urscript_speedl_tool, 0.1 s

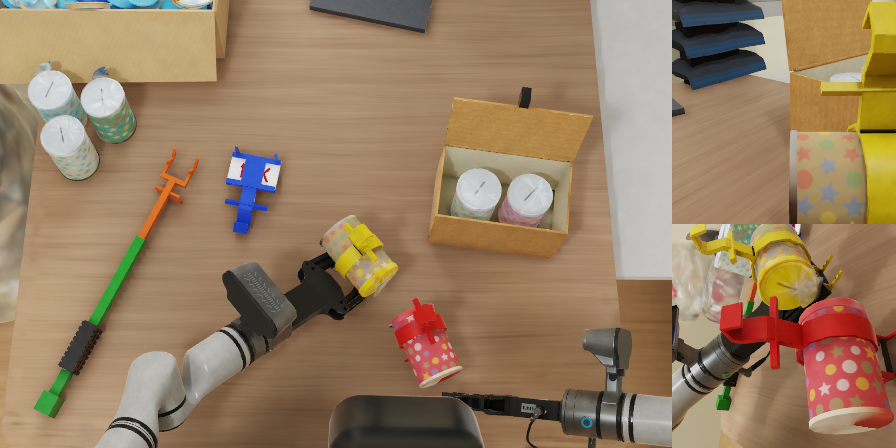R 156 1248 206, -90 41 17, 43 89 15, 35. L 23 1279 387, 72 38 59, 63 1 -77, 41. Camera 1324, 0 94 34, 100 0 0

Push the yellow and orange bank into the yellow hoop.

speedl(in_tool([0.001, 0.022, -0.001, 0.00, 0.00, 0.00]), a=5) # right
rq_move(114) # right
speedl(in_tool([-0.023, 0.008, 0.020, -0.02, 0.02, 0.00]), a=5) # left
rq_move(255) # left
